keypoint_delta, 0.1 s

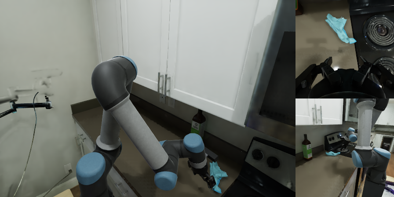R 270 697 605, 30 93 18, 54 -1 -84, 85. Camera 828, 0 40 92, 100 0 0

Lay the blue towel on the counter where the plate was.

done
